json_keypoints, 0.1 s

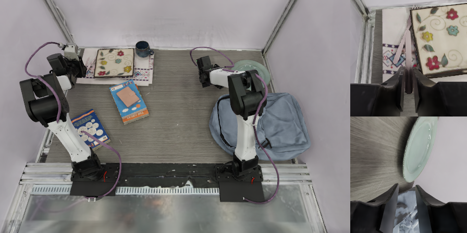R 464 -307 67, 55 -64 -53, 32 -43 85, 32. L 514 442 91, 92 -5 -39, -6 -100 0, 12. Camera -184 -14 863, 47 -2 -88, 0 -100 2
{"right": {"points": [397.8, -230.4, 130.4, 455.9, -296.2, 44.5, 472.4, -318.6, 88.7]}, "left": {"points": [403.9, 448.3, 138.4, 513.1, 425.6, 91.3, 515.1, 457.9, 91.4]}}

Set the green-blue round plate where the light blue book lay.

{"right": {"points": [397.1, -240.3, 117.2, 450.8, -312.2, 33.4, 468.2, -332.5, 78.2]}, "left": {"points": [404.0, 448.2, 137.5, 513.2, 431.9, 89.5, 514.4, 451.9, 89.6]}}
